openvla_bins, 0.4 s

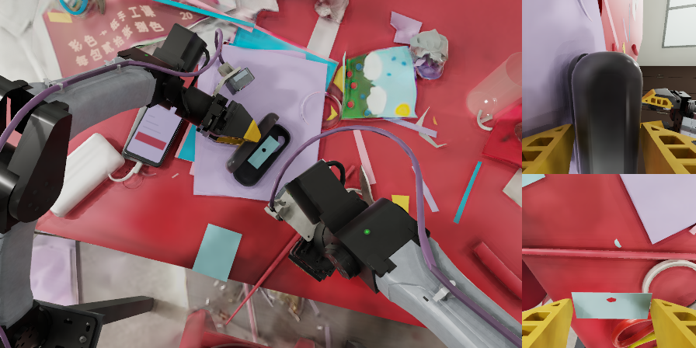R 92 102 660, -11 15 98, 61 -77 19, 59. L -20 -65 724, 86 46 22, 27 -3 -96, 50. Camera 736, 2 -25 -97

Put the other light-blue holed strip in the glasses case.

111 91 138 148 102 137 148 128 128 128 128 128 128 125
